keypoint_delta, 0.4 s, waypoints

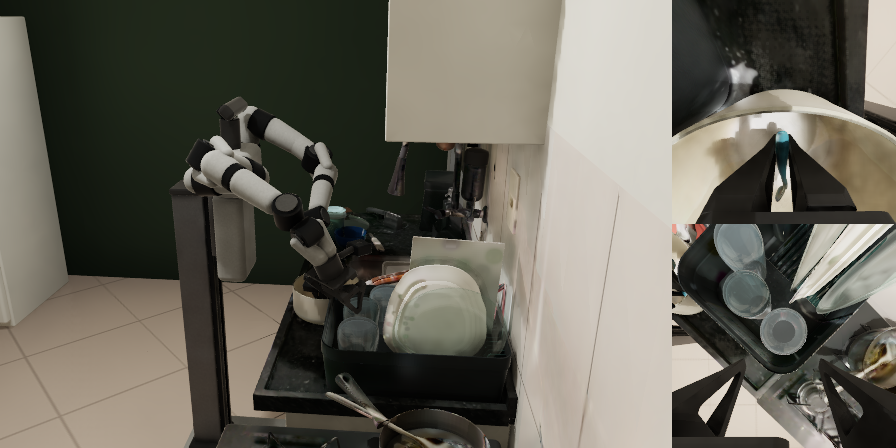R 17 621 1200, 32 91 26, 63 0 -78, 89. L -38 805 1529, -5 99 -12, -94 -1 34, 14. Camera 847, 0 34 94, 100 0 0

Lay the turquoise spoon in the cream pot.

R500500500497500503503500496 L498517499507500497496500501
